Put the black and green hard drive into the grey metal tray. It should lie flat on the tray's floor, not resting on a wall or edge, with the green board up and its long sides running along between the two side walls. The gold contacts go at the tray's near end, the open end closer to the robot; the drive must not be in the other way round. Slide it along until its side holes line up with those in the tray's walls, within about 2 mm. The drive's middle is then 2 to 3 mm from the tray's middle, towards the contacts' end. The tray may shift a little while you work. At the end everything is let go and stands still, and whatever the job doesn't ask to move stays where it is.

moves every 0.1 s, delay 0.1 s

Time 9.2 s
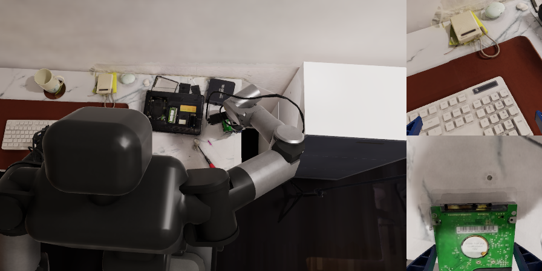C574 R531805354497600508476491597070e553697297 L371770332525558578594505467102e376714217

R502502500
hold
hold
hold
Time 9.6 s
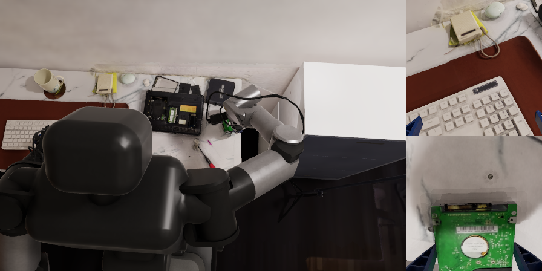C574 R531805354497600508476491597070e553698297 L371770332525558578594505467102e376714217

R500502499
R500504499
R501504499
R502504499
R501503498
R501502497498500499490
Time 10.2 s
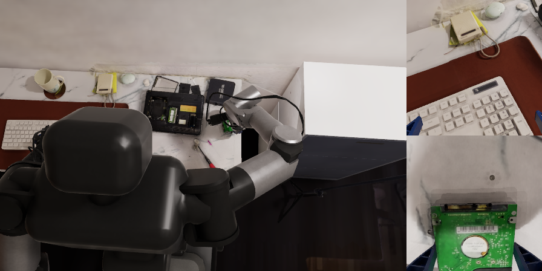C574 R531807354497600508476491597070e552698298 L371770332525558578594505467102e376714217

R501502497495500498490
R501501499494500498490
R500501500496500499490
R501501500497500499490
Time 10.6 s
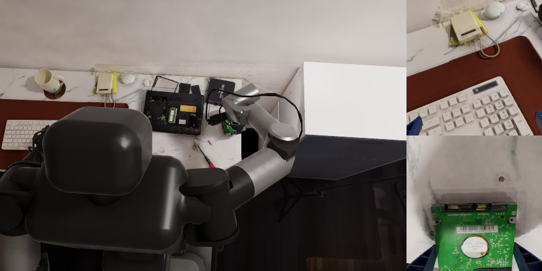C574 R531808352499600502476498597070e550699300 L371770332525558578594505467102e376714217

hold
R500501500
hold
R500500500
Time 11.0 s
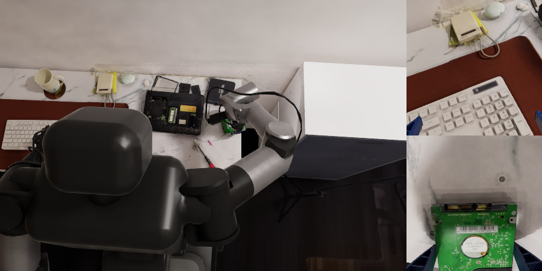C574 R531808352500600500476500597070e549699301 L371770332525558578594505467102e376714217

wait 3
R500499500
R500498500
hold
hold
R502499501
R502499501
R501500501
R501501501
hold
R500502500
R499502500
R499503500
R499503500
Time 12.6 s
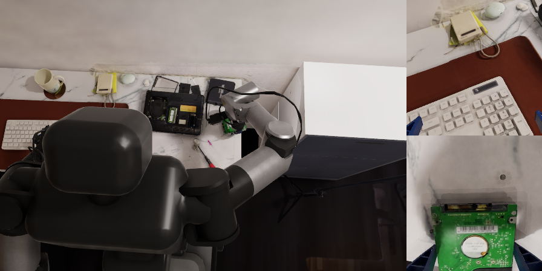C574 R532808353500600500476500597070e549699301 L371770332525558578594505467102e376714217

R500500500
hold
R500500500
hold
R500500500500500500514
R500500500500500500510
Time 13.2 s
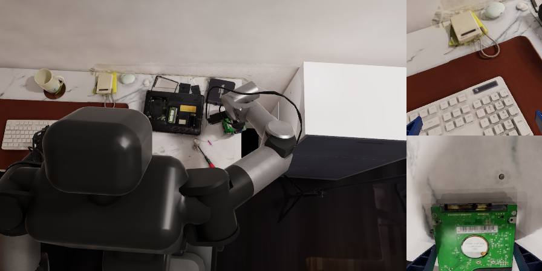C574 R532808353500600500476500597072e548699301 L371770332525558578594505467102e376714217

R500500500500500500505
hold
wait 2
R500493500
R500487500
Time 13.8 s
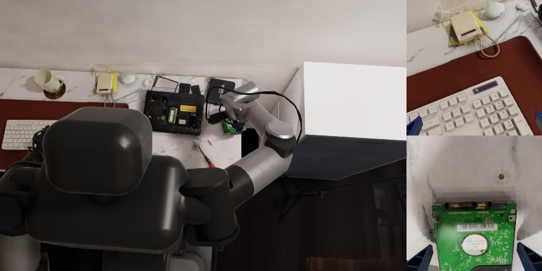C574 R532807353500600500476500597079e549699301 L371770332525558578594505467102e376714217

R500473501
R499462502
R500465504
R499473503
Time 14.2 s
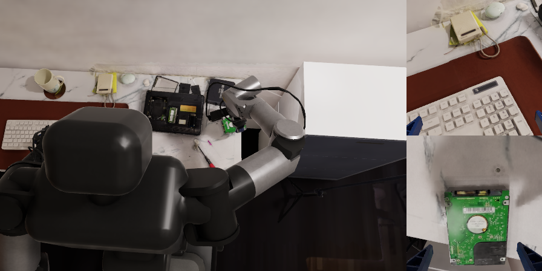C574 R532795352500600500476500597079e553693300 L371770332525558578594505467102e376714217

R499486501
R500495502
hold
hold
